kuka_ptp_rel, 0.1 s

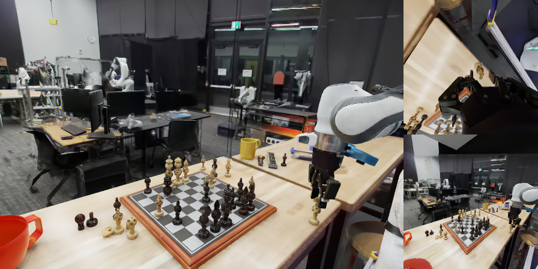R joints 4 -50 -53 -167 -45 123 -53, 226 -199 77, -1 0 -100, -70 71 1, 46. Camera 28 472 418, 72 -65 -25, -66 -75 5

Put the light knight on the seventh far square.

PTP_REL {A1 0.05, A2 0.23, A3 -0.06, A4 0.04, A5 -0.11, A6 0.22, A7 0.25}
GRIP(42.2)
